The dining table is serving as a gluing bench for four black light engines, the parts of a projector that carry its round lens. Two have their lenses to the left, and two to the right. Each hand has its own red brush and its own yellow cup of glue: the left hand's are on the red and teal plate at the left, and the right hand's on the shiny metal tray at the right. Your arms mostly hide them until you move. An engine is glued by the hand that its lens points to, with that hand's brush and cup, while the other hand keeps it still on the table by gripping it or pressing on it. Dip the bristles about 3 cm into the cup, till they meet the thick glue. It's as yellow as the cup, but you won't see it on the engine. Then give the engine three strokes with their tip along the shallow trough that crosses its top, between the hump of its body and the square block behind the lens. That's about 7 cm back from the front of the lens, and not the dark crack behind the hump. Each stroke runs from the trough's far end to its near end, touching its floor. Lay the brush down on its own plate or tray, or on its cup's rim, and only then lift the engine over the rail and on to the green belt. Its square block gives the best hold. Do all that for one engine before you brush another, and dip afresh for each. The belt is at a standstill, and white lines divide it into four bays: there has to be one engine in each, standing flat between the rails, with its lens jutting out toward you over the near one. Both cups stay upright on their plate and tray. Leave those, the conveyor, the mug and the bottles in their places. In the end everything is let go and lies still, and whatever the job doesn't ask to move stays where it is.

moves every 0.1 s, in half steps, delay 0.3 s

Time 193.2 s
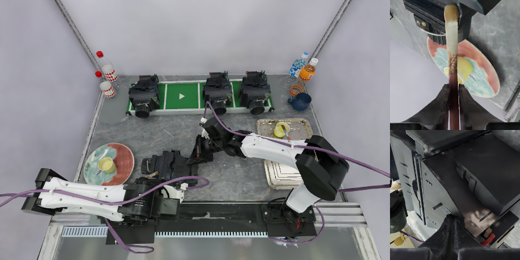C560 R483689323428569505570572501000 L446677299494580560495560420007

R506512499 L501504497
R506512499 L501504497
R507512501 L501504497
R507512501 L501504497
R507512501 L501504497
R506512499 L501504497
R506512499 L501504497
R506512499 L504492498498500492493
R507512501 L505482497498500483493
R507510501 L501472497496502468493
R507510501 L496462502496502454493
R504506500498500496500 L497442524510502447493
R503502501 L500430538519504447494
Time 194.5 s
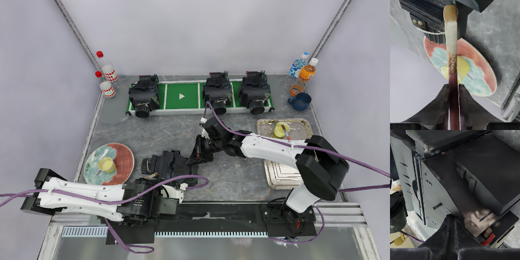C560 R483689323428569505570572501000 L446678295497585552499552415007

R497488506500500500500 L506420561528502469493
R491474509501502502500 L508414578535498490494
R492456507 L512410598541494517494
R496438505500500500500 L515410608542498536494
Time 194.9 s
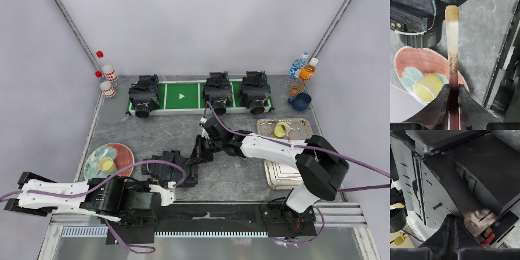C560 R483689323428570505570572501000 L445674293522588542509541409007

R496412505 L519428610539498547494
R494386506504500507500 L517446611536496549494
R500376500503498510514 L493468604537484530494
R508370493503496514508 L470476600540474510494
